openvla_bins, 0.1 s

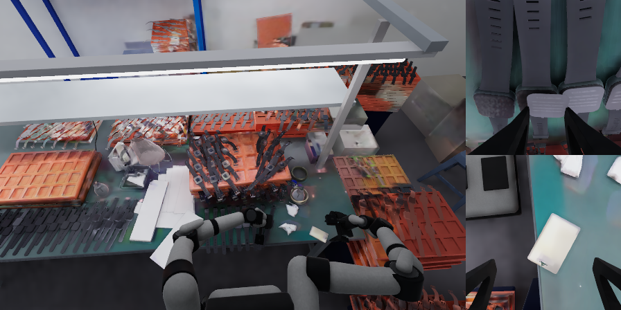R 458 357 1089, -48 54 69, 2 -78 62, 89. L 142 347 1193, 5 34 94, -99 -12 10, 32. Camera 1179, -1 -63 -78

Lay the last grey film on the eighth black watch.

128 128 128 128 128 128 253 129 129 129 128 128 128 74
